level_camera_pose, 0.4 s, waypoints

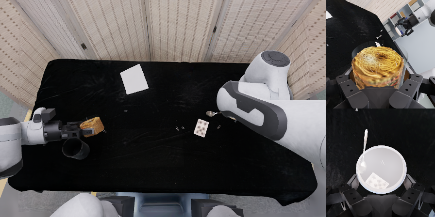R 286 684 294, 1 100 -2, 29 -2 -96, 82. L -292 669 217, 93 30 18, 35 -76 -54, 80. Camera 861, -1 91 41, 100 1 0
R572671323501600498529498404082 L427667304593530518535424446080

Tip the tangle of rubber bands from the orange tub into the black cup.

R585669318500600500528500404042 L419665295594528519534414461041
